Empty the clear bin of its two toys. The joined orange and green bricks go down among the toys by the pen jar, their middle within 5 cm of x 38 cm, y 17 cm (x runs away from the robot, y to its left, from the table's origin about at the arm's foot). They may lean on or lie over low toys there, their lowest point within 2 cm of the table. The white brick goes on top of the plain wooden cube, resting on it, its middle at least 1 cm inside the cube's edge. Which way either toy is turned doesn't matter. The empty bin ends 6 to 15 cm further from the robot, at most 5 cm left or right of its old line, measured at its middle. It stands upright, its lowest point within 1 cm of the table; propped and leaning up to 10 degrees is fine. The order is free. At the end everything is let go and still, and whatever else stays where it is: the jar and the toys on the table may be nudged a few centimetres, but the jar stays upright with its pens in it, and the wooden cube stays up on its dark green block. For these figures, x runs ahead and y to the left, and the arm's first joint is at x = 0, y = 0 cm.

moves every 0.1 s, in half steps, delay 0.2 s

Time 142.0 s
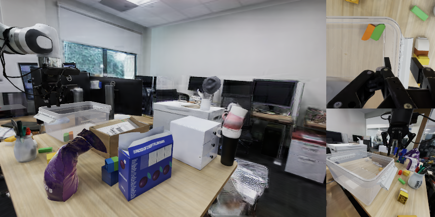C512 R372545435500600500448500414035e363433326

R496518500
R492536502
R492548502
R494556504
R498550506
R500542504
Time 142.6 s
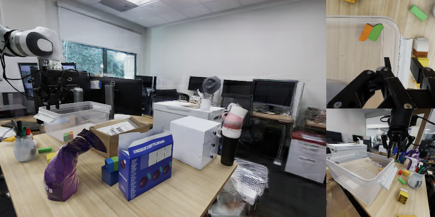C512 R371550435500600498449498414035e363434328

R500528502506502500464
R500518502506502500464
R500510502506502498467
R502506502508502498477
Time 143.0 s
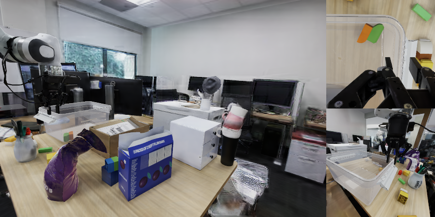C512 R371554436499600497448497415023e364435331

R507506510508500500486
R511506515508500500490
R524506531506500500490
R535506548504500500490
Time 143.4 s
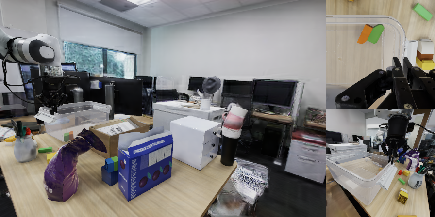C512 R371554436500600498448498415009e364435332

R548506568
R556506581
R561506585
R560506583
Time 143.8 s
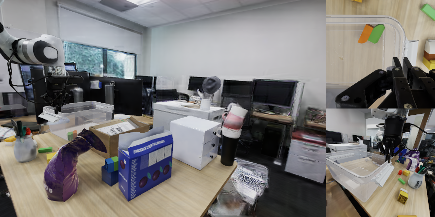C512 R376554442501600499447500415009e366437336

R550506569
R541506558
R526504539498496502540
R517504523498496502540
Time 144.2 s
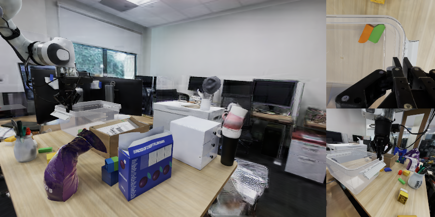C512 R383554452501600500446501416009e369440343

R511480513498496502540
R508452506498496502537
R515446525490508497528
R522448545484520493520
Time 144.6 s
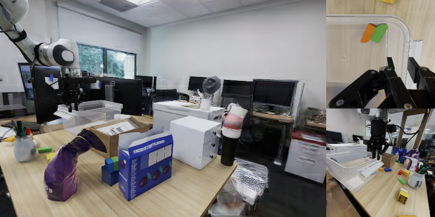C512 R384554455501600500446501416036e370442346

R529484559477532489511
R530524571473540487500
R530564571471542488500
R530586569469544490500
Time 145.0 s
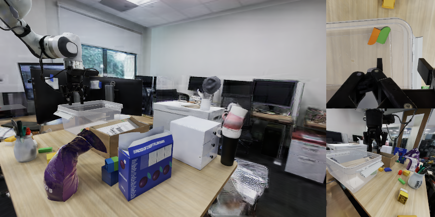C512 R388548461506599489433496426056e371448354

R529596561468544492500
R529592553470540494500
R522570543478532495500
R516558529486522497500
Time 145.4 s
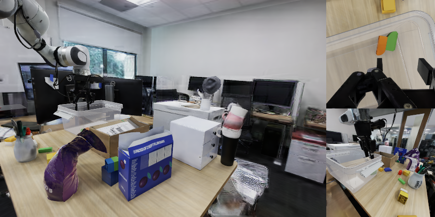C512 R392560466507596474420490441056e373460367

R507546514490514499500
R502536502492508500500
R500528496494506502500
R500524494496504502500
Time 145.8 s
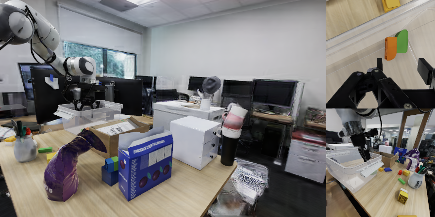C512 R394569469506594468414489450056e374471376

R500520494
R498518496498504502500
R498518496
R498518496498504502500
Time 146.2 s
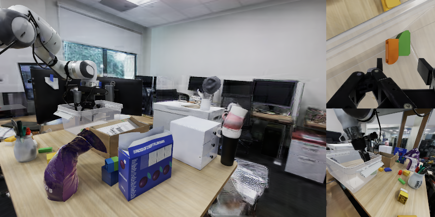C512 R395573467506594466413488451056e375473377

R498520496
R498516496
R496510498
R496506500
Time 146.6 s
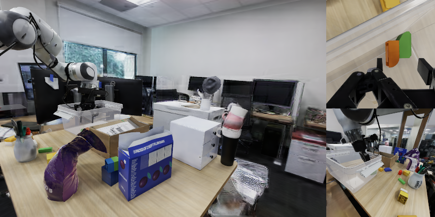C512 R395575467506593465413488453056e375474378

R496504502
R496504502
R496504502
R496504502
R496504502
R496502502
R496502500
hold
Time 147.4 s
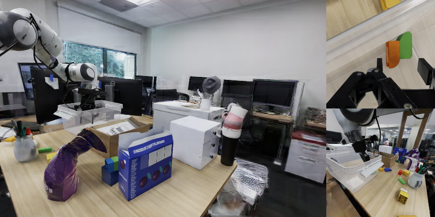C512 R395576467506593465413488453056e375475378

hold
hold
hold
hold
